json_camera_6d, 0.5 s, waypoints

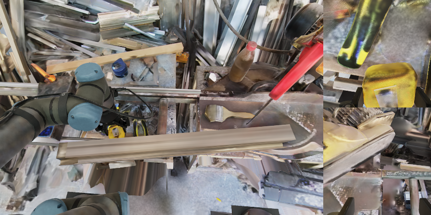R 711 -84 395, 6 -1 100, 100 2 -6, 87. L -189 100 746, 7 64 77, 99 -17 5, 69. Camera 752, -4 -47 -88
{"right": {"position": [0.711, -0.084, 0.395], "rotation": [0.020, -1.000, -0.006, 0.998, 0.021, -0.057], "gripper": 0.087}, "left": {"position": [-0.189, 0.100, 0.746], "rotation": [-0.155, -0.752, 0.641, 0.985, -0.165, 0.045], "gripper": 0.069}}

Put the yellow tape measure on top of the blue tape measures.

{"right": {"position": [0.711, -0.084, 0.395], "rotation": [0.020, -1.000, -0.006, 0.998, 0.021, -0.057], "gripper": 0.087}, "left": {"position": [-0.204, -0.069, 0.697], "rotation": [-0.156, -0.753, 0.639, 0.985, -0.166, 0.045], "gripper": 0.028}}
